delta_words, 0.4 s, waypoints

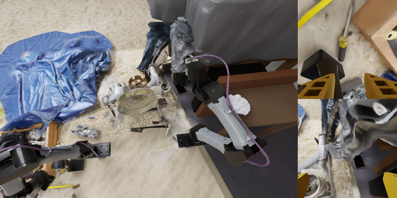R 174 600 467, -8 55 83, 99 -1 11, 93. L -613 959 6, -13 95 30, -87 -25 43, 34. Camera 1107, -2 88 47, 100 2 0

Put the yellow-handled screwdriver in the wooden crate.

R right 0 tipaway 0 L right 1 down 100 away 30 tipnear 3 cw 2 tipleft 2 open 1
